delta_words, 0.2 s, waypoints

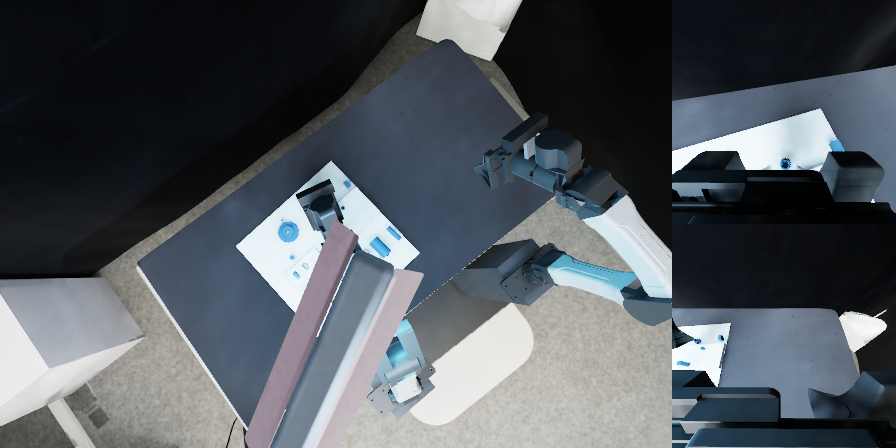R 371 843 266, -44 67 59, 80 0 60, 74. L -42 1016 177, -30 71 64, 90 -1 43, 38. Camera 1075, 0 99 13, 100 0 0

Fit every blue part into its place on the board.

R right 0 L right 2 down 5 away 1 tipaway 1 tipleft 2 open 2
